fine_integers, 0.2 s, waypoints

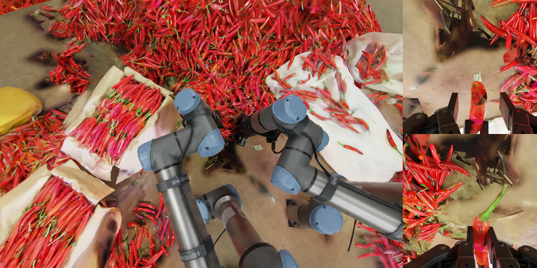R 331 129 322, 6 35 -93, -99 16 0, 16. L 335 173 314, 0 -42 -91, 100 0 0, 49. Camera 98 248 1024, 31 2 -95, 4 -100 -1
33118,12940,32188,-18460,21618,3372,1638,33488,17345,31413,19778,19865,-4331,4879

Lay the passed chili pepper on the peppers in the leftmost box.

33119,12940,32188,-18475,21608,3378,1631,33489,17345,31413,19805,19831,-4334,1624
